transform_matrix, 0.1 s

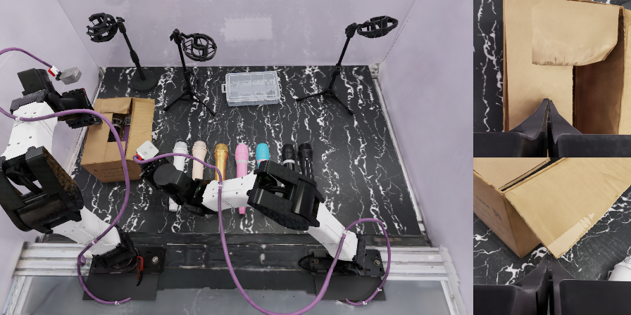R 256 263 98, 67 72 -18, 74 -67 6, 0. L 383 424 156, 66 -12 -75, 9 -97 23, 0. Camera -131 -17 834, 49 2 -87, 1 -100 -2
right matrix: 0.075 0.742 0.667 0.256 0.175 -0.668 0.724 0.263 0.982 0.063 -0.180 0.098; gripper: 0.000
left matrix: 0.749 0.088 0.657 0.383 0.217 -0.969 -0.118 0.424 0.626 0.230 -0.745 0.156; gripper: 0.000

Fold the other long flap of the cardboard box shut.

right matrix: 0.063 0.770 0.635 0.265 0.124 -0.637 0.761 0.271 0.990 0.031 -0.135 0.141
left matrix: 0.781 0.095 0.617 0.374 0.221 -0.966 -0.132 0.420 0.584 0.240 -0.776 0.146
